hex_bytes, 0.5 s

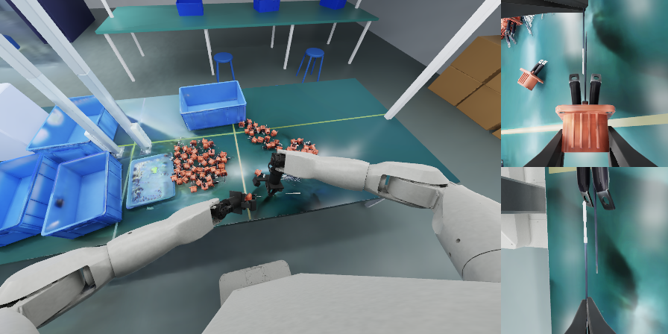R 115 765 330, -11 91 -39, -18 37 91, 1. L -11 754 306, 53 67 52, 3 60 -80, 32. Base. Head -12 57. Camera 852, 1 84 55, 100 -2 0

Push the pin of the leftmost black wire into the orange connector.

8A382082C80880B7E9FFF800800800800800800FFF800800800800800
